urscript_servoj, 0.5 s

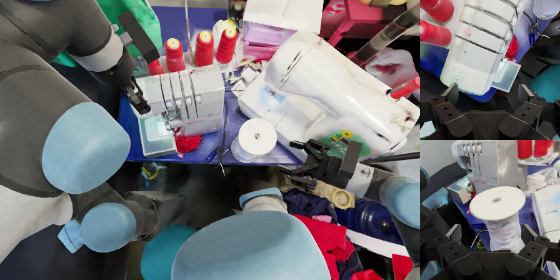R joints -241 -107 137 -63 -53 -142, 298 -189 546, 21 87 -44, 90 -35 -26, 85. L joints -205 -119 115 -88 -91 17, 321 224 680, 2 -2 -100, -67 -74 0, 85. Camera 148 6 1112, 24 5 -97, 24 -97 1
servoj([-4.2135, -1.8682, 2.3856, -1.1012, -0.9277, -2.4773]) # right
rq_move(0) # right
servoj([-3.5759, -2.0740, 2.0083, -1.5310, -1.5814, 0.2940]) # left
rq_move(0) # left

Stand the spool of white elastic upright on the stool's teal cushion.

servoj([-4.2674, -1.5307, 2.5103, -1.1696, -0.7851, -3.0101]) # right
